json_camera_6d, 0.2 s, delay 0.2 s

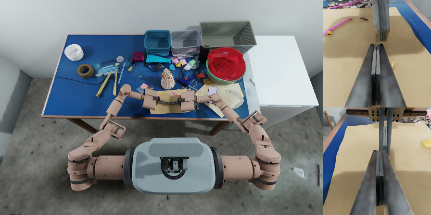R 71 -29 1253, -91 12 40, 3 -93 36, 0. L 34 -32 1270, 92 23 33, -10 92 -37, 0. Camera 1186, -2 -37 -93
{"right": {"position": [0.071, -0.029, 1.253], "rotation": [-0.420, -0.343, -0.840, 0.034, -0.931, 0.364], "gripper": 0.000}, "left": {"position": [0.034, -0.032, 1.270], "rotation": [0.387, -0.311, -0.868, -0.097, 0.922, -0.374], "gripper": 0.000}}

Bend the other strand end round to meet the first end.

{"right": {"position": [0.072, -0.035, 1.257], "rotation": [-0.421, -0.352, -0.836, 0.054, -0.930, 0.365], "gripper": 0.000}, "left": {"position": [0.034, -0.030, 1.271], "rotation": [0.385, -0.312, -0.869, -0.097, 0.922, -0.374], "gripper": 0.000}}
